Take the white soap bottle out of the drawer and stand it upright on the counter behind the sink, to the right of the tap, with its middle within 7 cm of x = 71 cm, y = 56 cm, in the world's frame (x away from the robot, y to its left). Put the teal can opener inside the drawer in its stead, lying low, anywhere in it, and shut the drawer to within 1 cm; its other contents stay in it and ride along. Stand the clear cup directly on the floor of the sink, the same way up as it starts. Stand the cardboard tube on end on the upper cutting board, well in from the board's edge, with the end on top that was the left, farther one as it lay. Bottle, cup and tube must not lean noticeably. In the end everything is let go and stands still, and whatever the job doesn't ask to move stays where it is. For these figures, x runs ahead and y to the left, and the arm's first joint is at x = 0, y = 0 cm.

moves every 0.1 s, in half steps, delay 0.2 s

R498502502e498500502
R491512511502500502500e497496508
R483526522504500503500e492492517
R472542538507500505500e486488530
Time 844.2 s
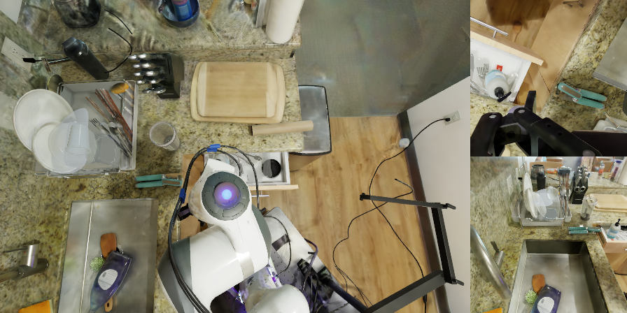C578 R473662246474597497415476453089e545594142

R462560549507500507500e481484541
R455576560509500511500e474480554
R452590566511500511500e468478563
R455602572513500510500e462478569
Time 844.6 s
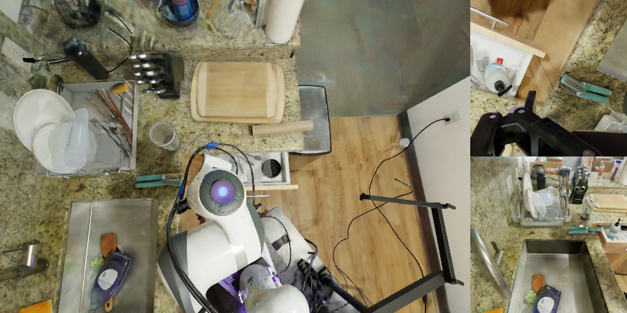C578 R470668252473596501415476453089e543592145

R459612572515500510500e457478576
R467618573519502508500e451482579
R481624571521504505500e448484581
R492626565524504501500e444488582
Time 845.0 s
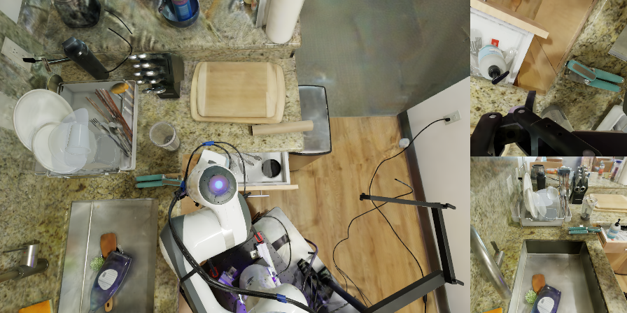C578 R464683262469595509415477453089e537589154

R507624560526506499500e440492582
R521620554528506495500e437496578
R534612546527506491500e435500577
R545602541529504486500e435504573
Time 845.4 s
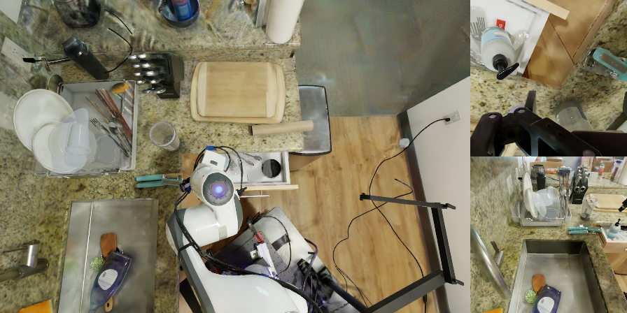C578 R463702272470593522413482454089e529587166

R555590533530504484500e434508569
R560578527530502482500e437512562
R565566520528502482500e440514556
R564554514526502481500e446514549
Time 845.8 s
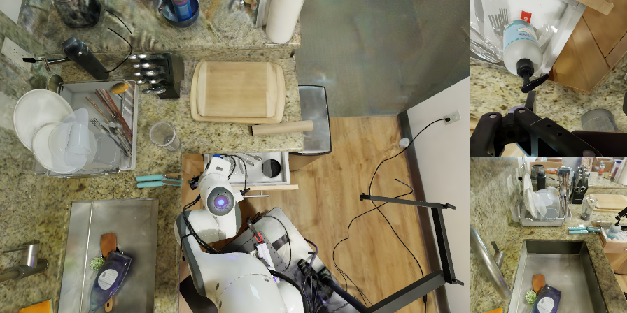C578 R470717278477590536411495455089e520588176

R562540510524500481500e451514542
R553528507520498483500e460514533
R539518505516498486500e469510524
R529510502513498488500e478508515
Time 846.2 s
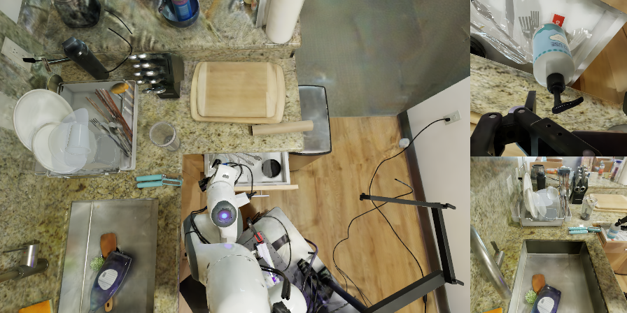C578 R479725280485587547410508457089e512589184

R516502502509498493500e487504508
R510498501505498495500
R508496501
R506494501
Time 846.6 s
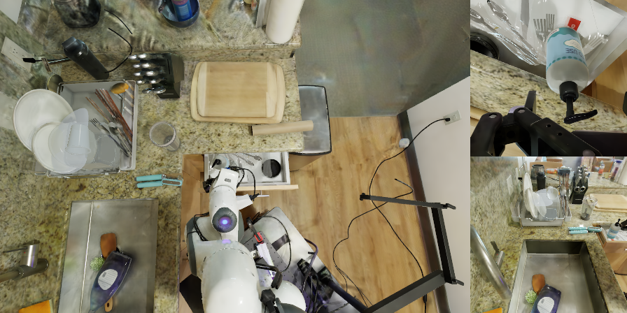C578 R483728280489585552410514458089e508591187

R506494501
R506494501
R504496500
R502496498
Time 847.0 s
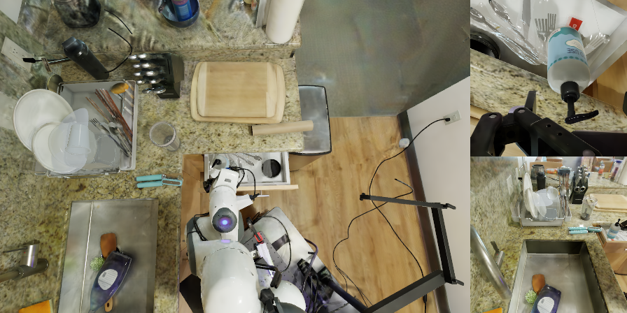C578 R483728281490585552411515458089e508591187

hold
hold
hold
hold
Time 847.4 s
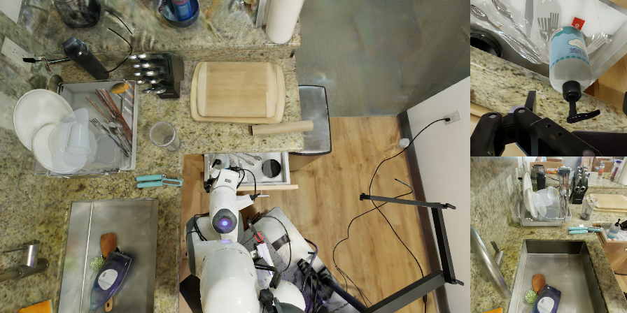C578 R484727281490584553411516457089e508591187

hold
R500510504
R499520510500496502500
R498540518502496502500
R503560528502498504500
R500582536
R491594543499500504500
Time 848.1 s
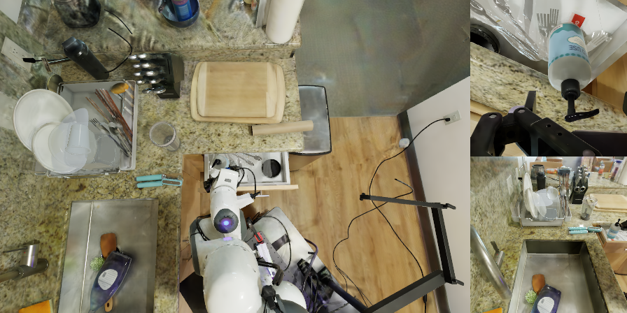C578 R483728282488584554412517455089e508591188

R487582540
R483576542
R481568541
R480562537
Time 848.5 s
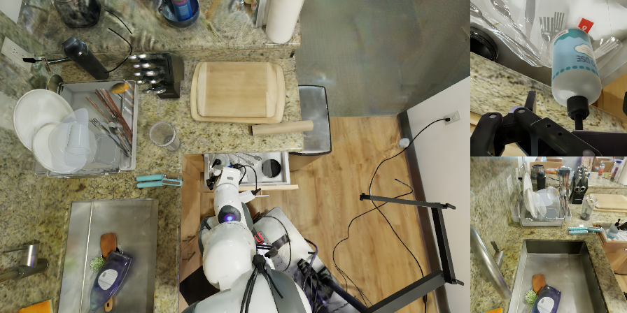C578 R484736285488583555413518454089e503597199

R482556532497502504500
R485546526497502504500
R487542522497502506500
R486538518497502506500
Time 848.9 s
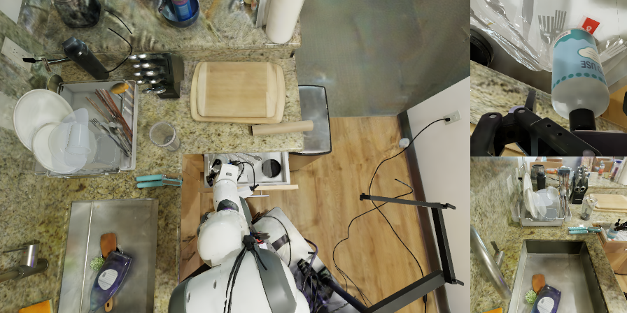C578 R483743290488583555413518454089e498602207

R488538518497502506500
R488538516497502506500
R486538516497502506500
R486536514495502507500
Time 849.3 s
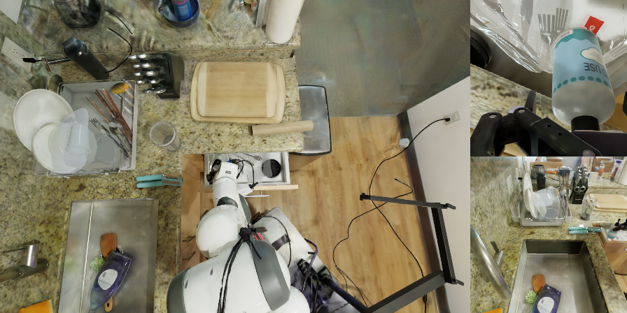C578 R483745292488583555413519454089e497605210

R487532512495502507500
R489528507495502507500
R491524505495502507500
R490522503495502507500
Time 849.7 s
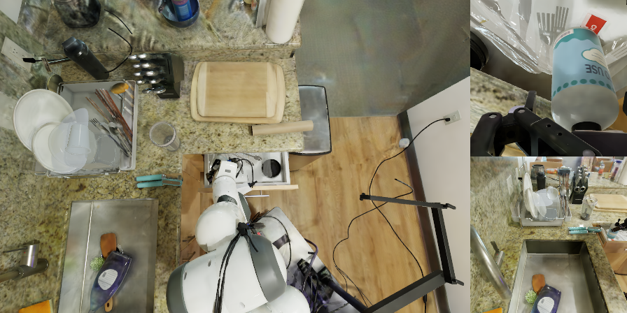C578 R482748293488583555414519453089e496607212

R490520503495504507500
R494518503497504504500
R496514502
R496508500
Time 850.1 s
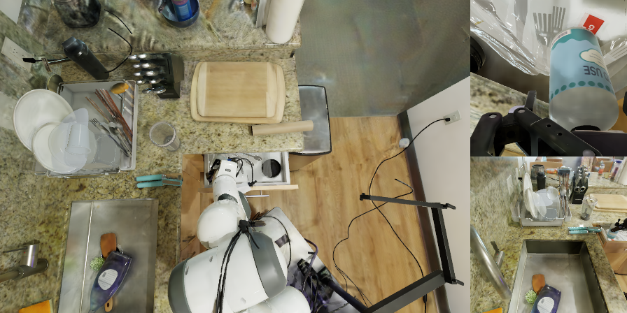C578 R481749294487583554413517454089e496608214

R498504500
hold
hold
R502496498
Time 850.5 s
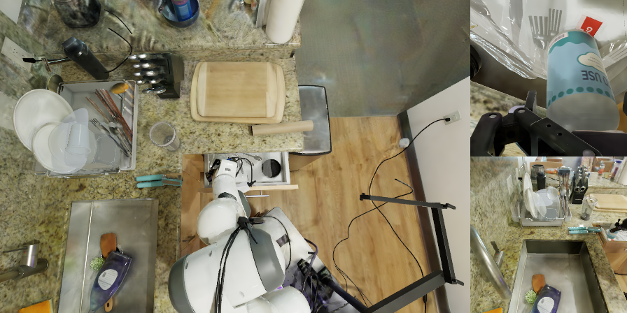C578 R481751294487583554412515454089e495609215

R500496498
R500496498
R500496498
R500496498
R500496498
R500496498
R500496498500498500460
R500496498500498500460
R500496498500500500460
R502496498500500500460
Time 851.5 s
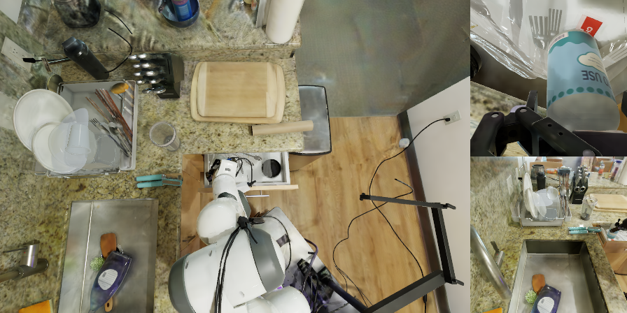C578 R481751294487583554412515454086e495609215

R502496498500500500460
R502498498500500500460
R502498498500500500460
R502498498500500500460
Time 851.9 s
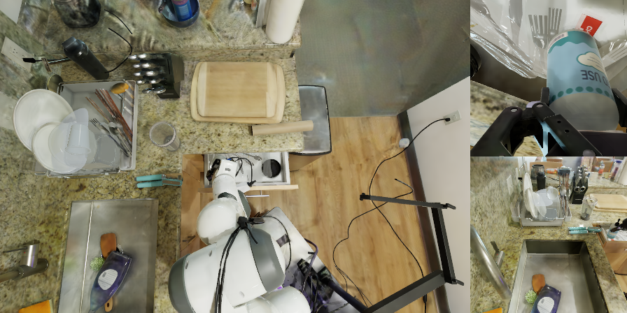C578 R481751294487583554412515454064e495609215

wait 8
R501482494498502502490
R502464488495506505490
R503426473489512509490
R501396460481518512490
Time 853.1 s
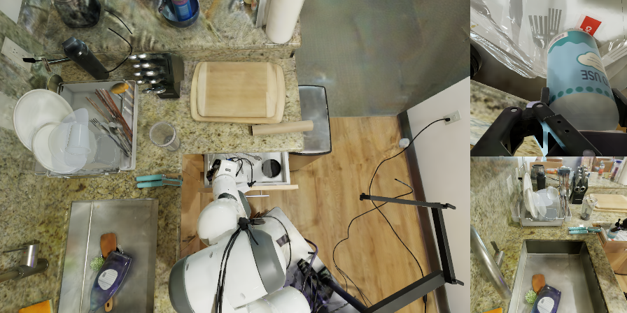C578 R481750294486583554412515454064e496609215

R494370452480520515490
R492356449480520517490
R488374451484514514490
R489398459487510510490
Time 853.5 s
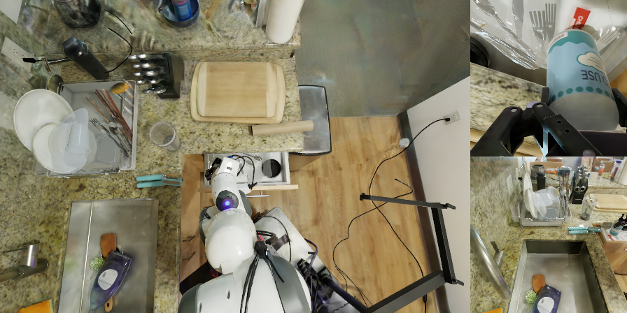C578 R481740292487585550409509460064e503599205

R488414467491506505490
R481422476493504505490
R463412478494498503490
R445398481494494503490
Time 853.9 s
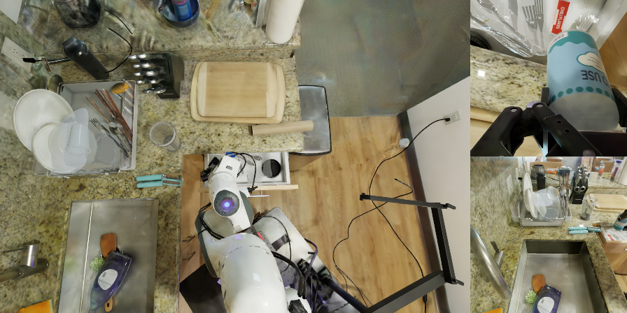C578 R479721287484587546407502464064e516589184

R407398465496486502490
R378402457496478502490
R352426442496472502490
R337448434496470502490
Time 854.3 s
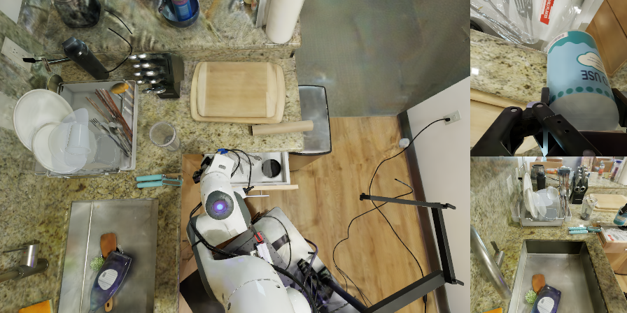C578 R472707283481588544409502458064e521587172

R328468429494468503490
R326480427494468501490
R324486431494468501490
R321490436494468501490
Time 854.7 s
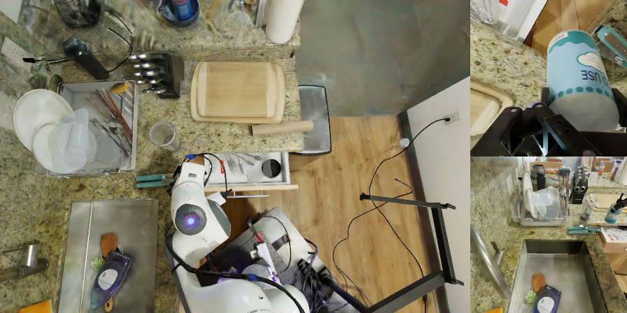C578 R450699272474587541418502443064e523587165

R317498440494470501490
R314504445494470499490
R308510447494470499490
R304514450494472499490
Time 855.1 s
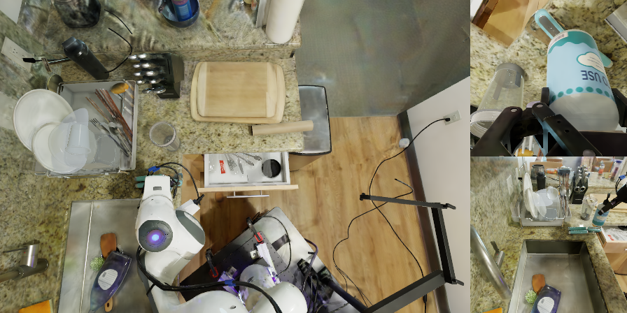C578 R429695262467587537427501431064e521587166

R301520452494474499490
R299524453492476499490
R297526453492478499490
R297528455494480497490
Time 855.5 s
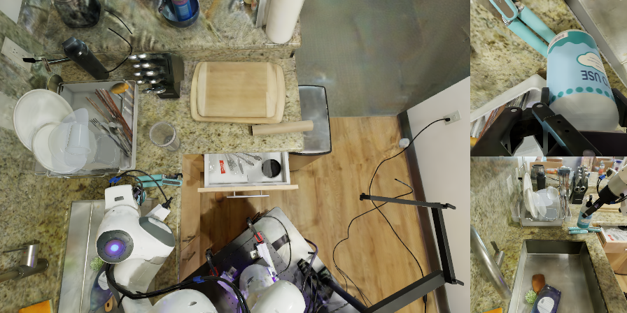C578 R401694251461587530441502419064e510588172

R295532455494482497490
R293534455494484497490
R291538456494484499490
R289540458496484499490
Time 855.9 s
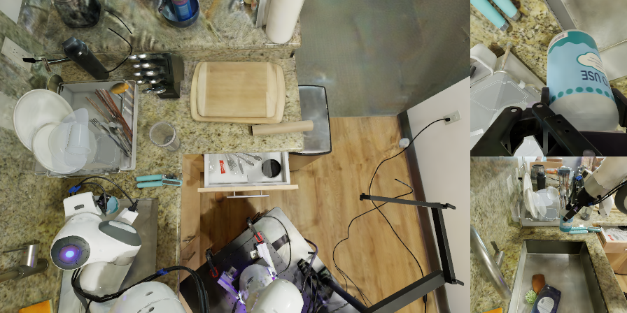C578 R376695242458587525452502412064e497592179

R289542458496484499490
R289544456496486497490
R291544456496486497490
R291546454496486499490
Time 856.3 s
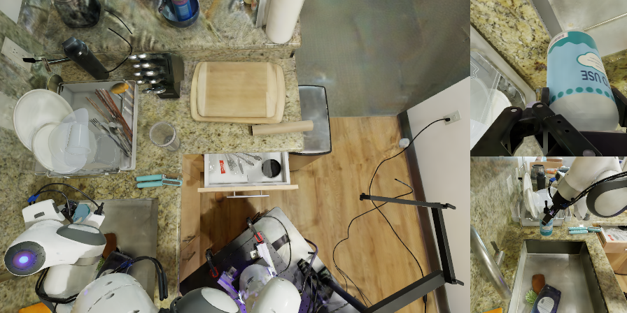C578 R353696236456587520461502408064e483599184

R304560460496486499490
R314574467496486499490
R342594479498490498490
R368608490498492498490
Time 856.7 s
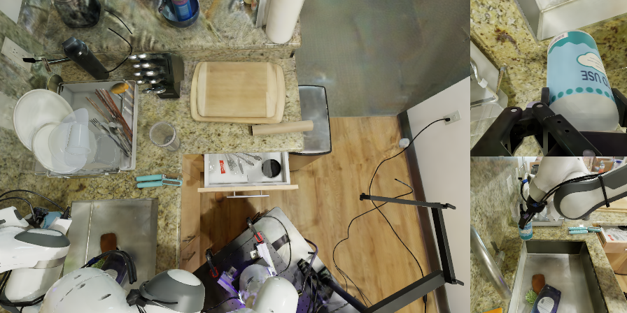C578 R325698228455588515469501405064e465615188

R401602496
R427590499
R451564496
R467544490
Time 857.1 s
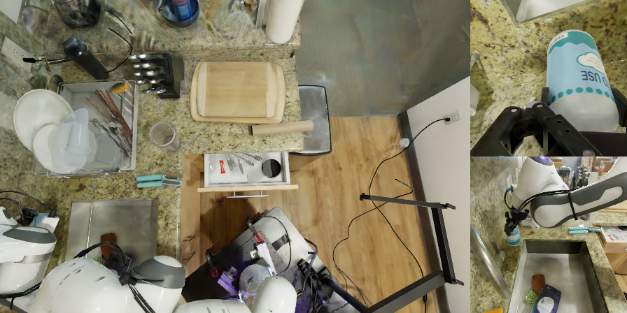C578 R311707227455588513472500404064e454631189

R476532485
R482528482
R486532482
R486530486
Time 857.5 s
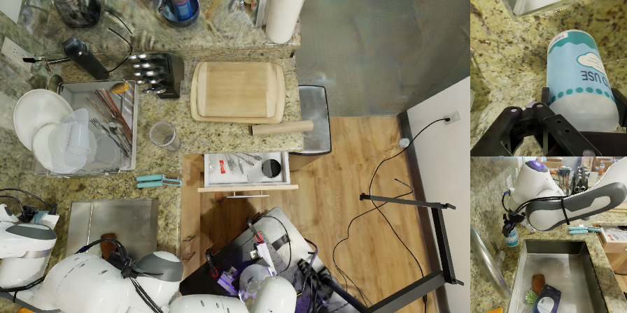C578 R306711228454588513472499404064e450639190

R487520494
R492506501
R497496504
R501492506
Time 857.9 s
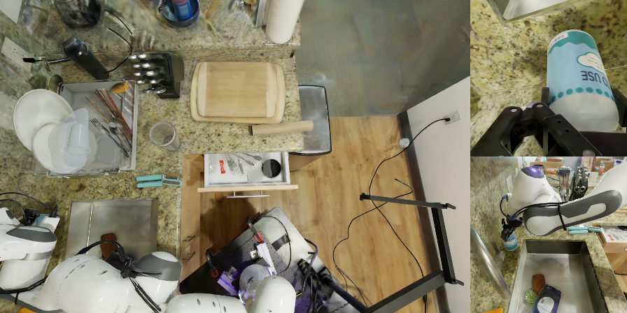C578 R305715226455589512473500404064e448642189

R502492502
R504496500
R504500498
R506502497
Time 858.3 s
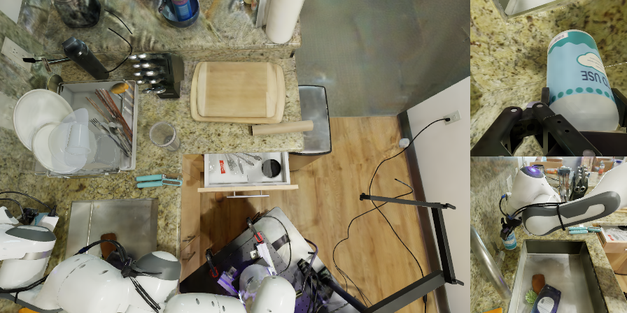C578 R304715227455588513473500404064e448643189

R504502498
R504502498
R504500498
R504500498
R504500498
R504500498
R504500498
R504500498
R504498498
R502496498
R502496500
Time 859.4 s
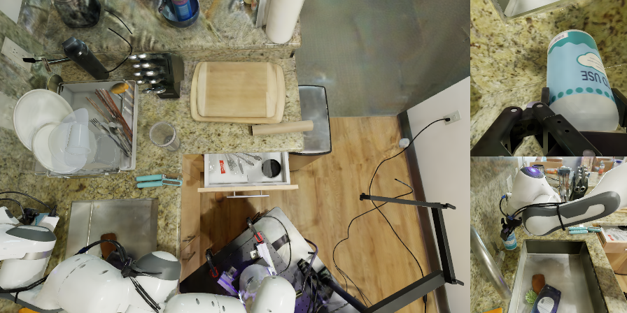C578 R304715227455589512473500404064e448643189

R502496500
hold
hold
hold
hold
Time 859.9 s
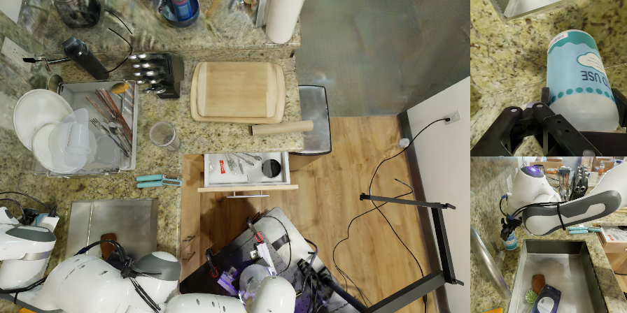C578 R305715226455589512473500404064e448643189

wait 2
R498508502
R496516502
R496520500
R496518500
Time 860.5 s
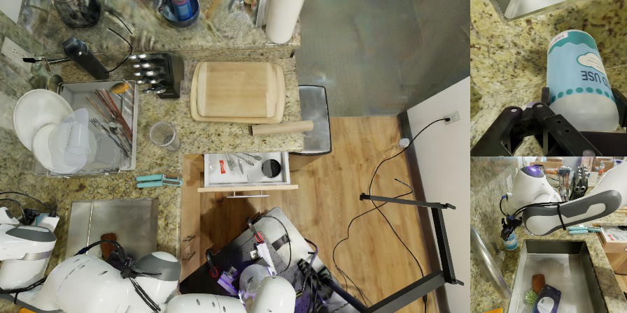C578 R305715226456589512473500404064e448642189

R494518501
R492520501
R490522501
R490524501
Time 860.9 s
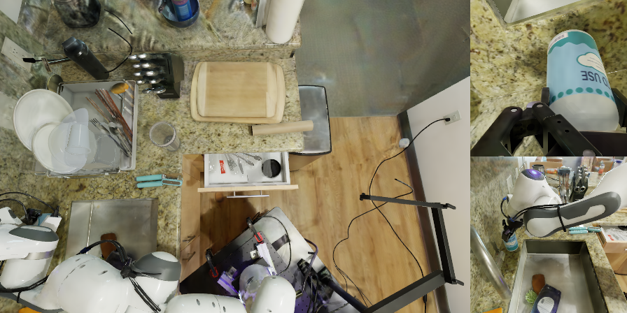C578 R306717226456589512473500404064e448642189

R488520501
R486516502
R486514502
R486510502
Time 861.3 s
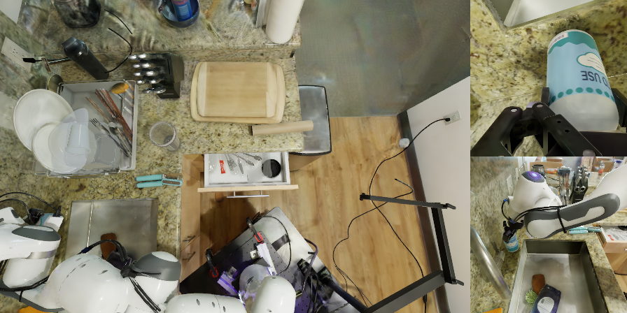C578 R306719226456589512473500404064e448643189

R486510502
R486510502
R486510502
R488506501
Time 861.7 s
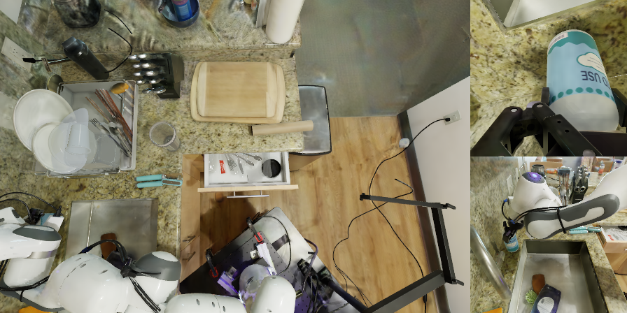C578 R306719226456589512473500404064e448643189

R488502501
R492500499
R496500497
R498502496
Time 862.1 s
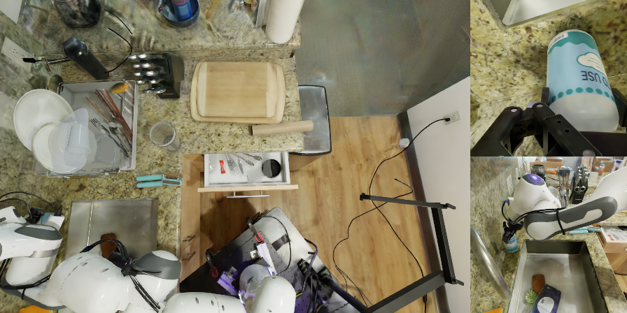C578 R305720227455588512473500404064e448645189

hold
hold
R504502500
R506502499
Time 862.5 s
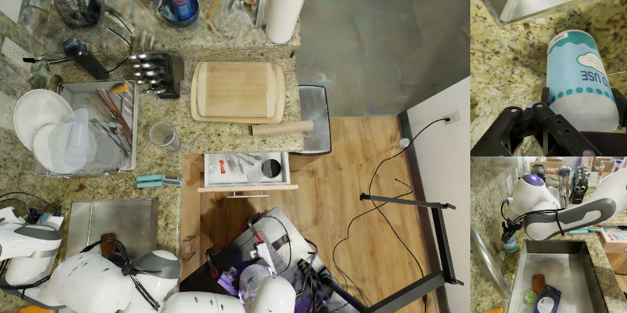C578 R304720227454588512473500404064e447646189

R506502499
R506502499
R506502499
R506502499
R506502499500500498525
R506502499500500498525
R506502499500500498525
R502498500500500500518
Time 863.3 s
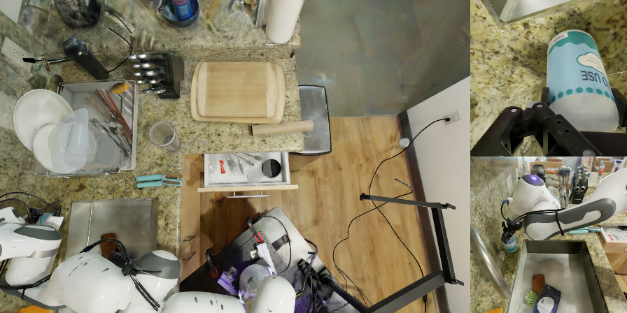C578 R304720226455588512473500404067e447646189

R500496500502500502510
R500496500
R500496500
R500496502
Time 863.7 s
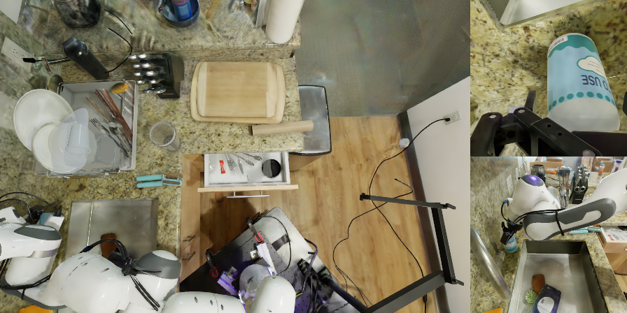C578 R304721226455589512473500404089e447646189

R500496502
R500496502
R502496500
R502496500
R502496500
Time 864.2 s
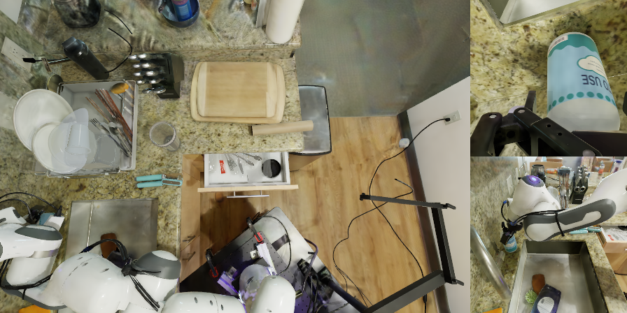C578 R304721226455588513473500404089e447646189

hold
hold
hold
hold
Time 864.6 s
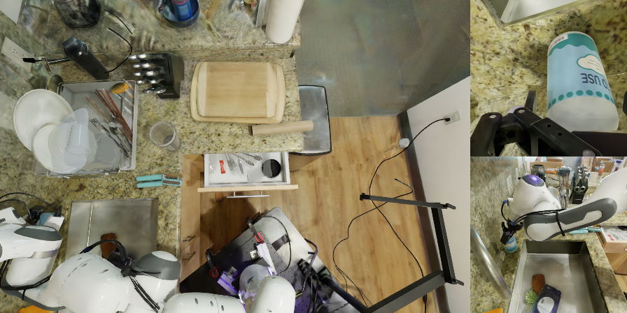C578 R304720226455588513473500404089e447645189

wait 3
R508482499
R518466496
R537430491
R555400485
R581384490498504496500
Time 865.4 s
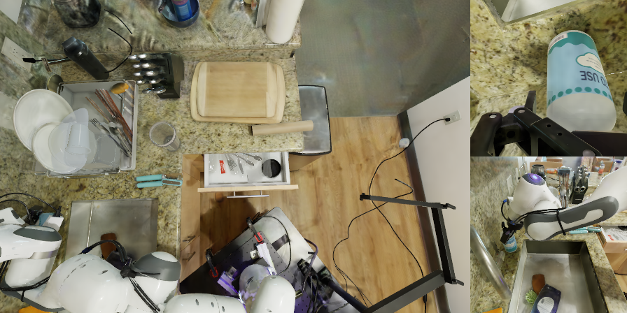C578 R305718226454588513473501404089e449642189

R602380495495506495500
R629404518493512489500
R652432535488516485500
R670456553486522482500
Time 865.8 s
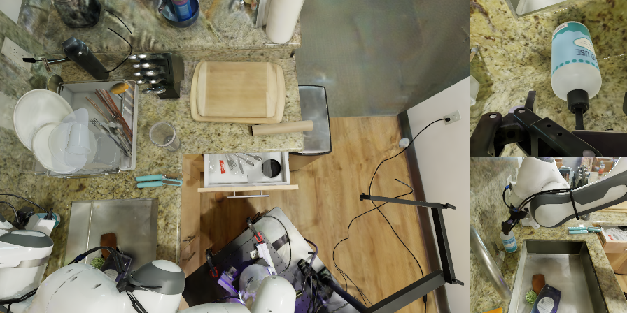C578 R312701226454587515472502404089e456627188

R679470562485524480500
R681474564483526480500
R677472561483526480500
R671470559484526482500
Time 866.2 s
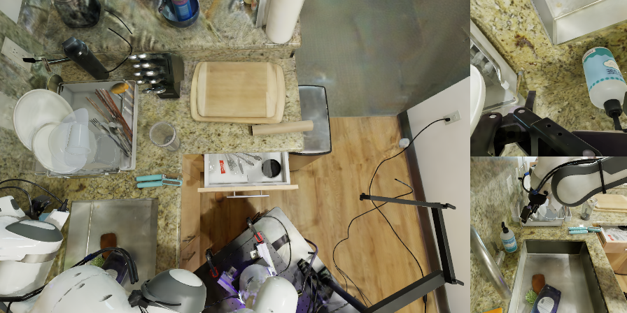C578 R334693238463591516462501407089e468611188

R665468560484526482500
R657470565484526484500
R650470570484524484500
R641474579486524484500
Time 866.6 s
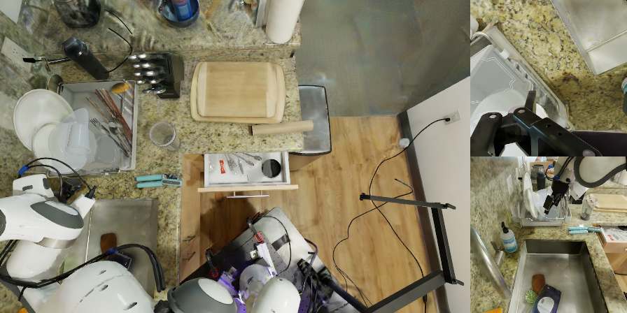C578 R358690250473595516451501413089e479602187

R632476586486522484500
R619482596484522486500
R608486605484522486500
R593490617484520486500
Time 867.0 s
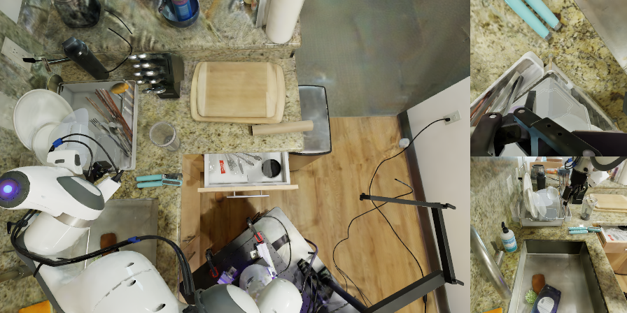C578 R385686267487598514436502423089e489597188

R581490629486518486500
R566502637486518488500
R556514642486516488500
R538536624487512490500
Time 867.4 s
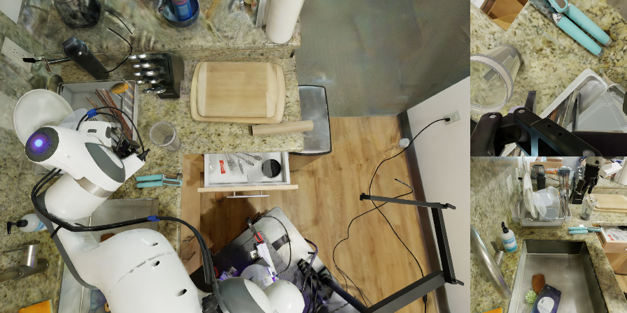C578 R407684285497599510425505433089e491598193

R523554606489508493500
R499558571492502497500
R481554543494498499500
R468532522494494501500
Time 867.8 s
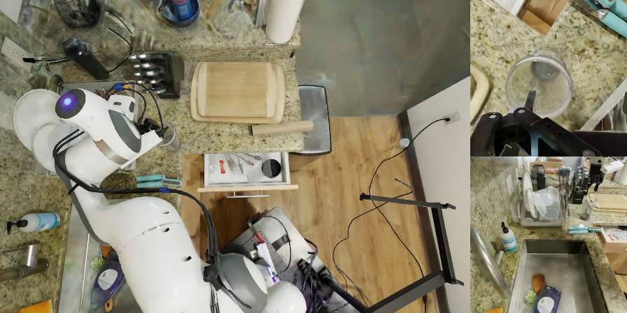C578 R420689302505600506419507441089e488604202

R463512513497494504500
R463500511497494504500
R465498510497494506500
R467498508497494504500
